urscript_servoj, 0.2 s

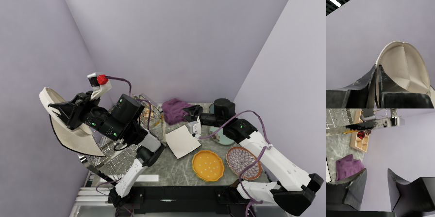R joints 33 75 82 -28 -34 -87, 298 -28 397, 34 90 -27, 34 16 93, 43. L joints 133 36 107 -20 54 -11, 129 370 647, 33 82 46, 87 -7 -50, 6. Camera -101 72 880, 67 2 -74, 0 -100 -3
servoj([0.5784, 1.3047, 1.4303, -0.4847, -0.5933, -1.5115]) # right
rq_move(130) # right
servoj([2.3241, 0.6281, 1.8663, -0.3522, 0.9382, -0.1937]) # left
rq_move(236) # left

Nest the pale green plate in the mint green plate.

servoj([0.6738, 1.2566, 1.3930, -0.3779, -0.6549, -1.6082]) # right
rq_move(127) # right
servoj([2.1679, 0.6084, 1.8185, -0.3305, 0.9830, -0.3649]) # left
rq_move(255) # left
